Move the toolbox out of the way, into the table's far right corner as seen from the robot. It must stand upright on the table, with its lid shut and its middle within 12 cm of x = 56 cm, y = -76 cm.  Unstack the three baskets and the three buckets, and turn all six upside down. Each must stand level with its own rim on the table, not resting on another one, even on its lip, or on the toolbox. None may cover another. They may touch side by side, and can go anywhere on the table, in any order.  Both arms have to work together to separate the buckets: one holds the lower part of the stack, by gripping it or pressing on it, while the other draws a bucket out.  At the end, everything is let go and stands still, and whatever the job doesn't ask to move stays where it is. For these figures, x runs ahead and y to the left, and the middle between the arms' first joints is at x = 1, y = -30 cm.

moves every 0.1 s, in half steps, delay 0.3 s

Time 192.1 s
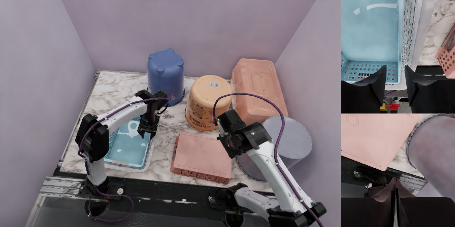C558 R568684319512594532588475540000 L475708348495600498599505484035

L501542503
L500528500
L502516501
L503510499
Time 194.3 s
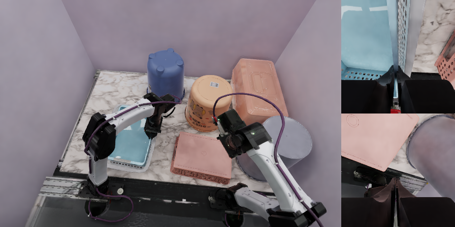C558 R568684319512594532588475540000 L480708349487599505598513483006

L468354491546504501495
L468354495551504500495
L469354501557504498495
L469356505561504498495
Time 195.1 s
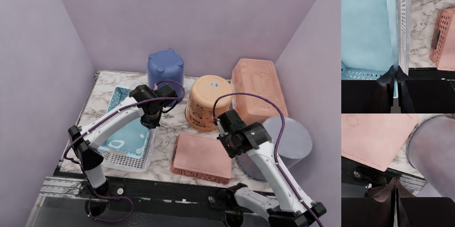C558 R568684319512594532588475540000 L481676348494592540597515480006

L465448512524494502495
L472462509519494504495
L473462510518494501495
L476464509516494500495
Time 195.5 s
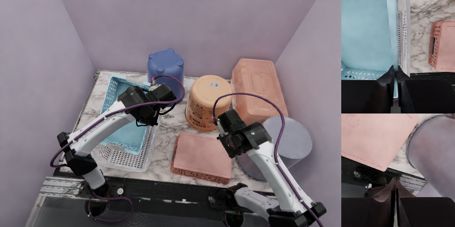C558 R568684319512594532588475540000 L480666348497585553597516480006

L479466509516496500495
L483470506513496498495
L486480504510498499495
L495490501
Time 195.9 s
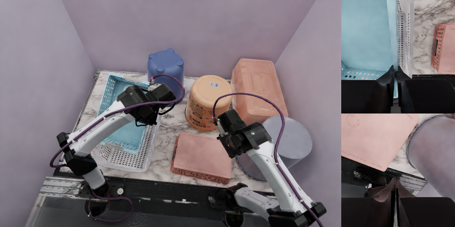C558 R568684319512594532588475540000 L479665349495583555597517482006

hold
L506508501
L507508500
L507508500
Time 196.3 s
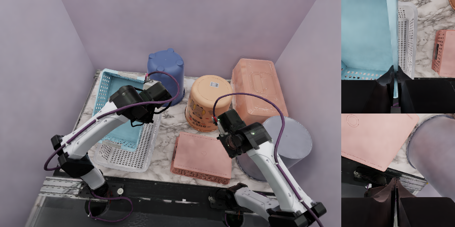C558 R568684319512594532588475540000 L476660349495580560597517485006

L506508501
L506508501
L506508501
L506508501
L504508500
L504508500
L504506500
L503504499
L503504499
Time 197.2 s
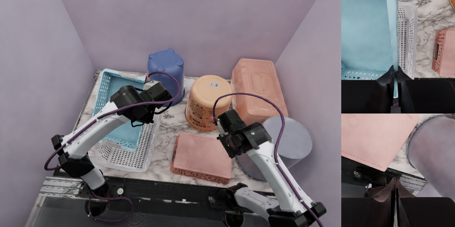C558 R568684319512594532588475540000 L476661349495580560597518484006

L503504499
hold
hold
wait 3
L475472520499492486495
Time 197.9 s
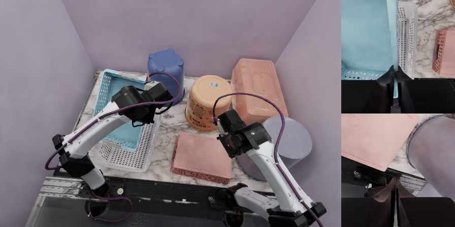C558 R568684319512594532588475540000 L476661349495580559597518484006

L451446541503484471495
L432420558508480458495
L422400566515478451495
L434394559521484448495
L446396557525486445495
L461408563527490446495
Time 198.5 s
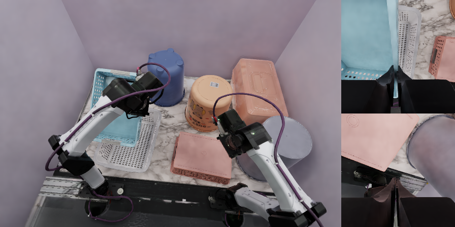C558 R568684319512594532588475540000 L470658356497582558600508494006

L473416570527490446495
L491428555525496457495
L497426561530498457495
L498426571531496455495
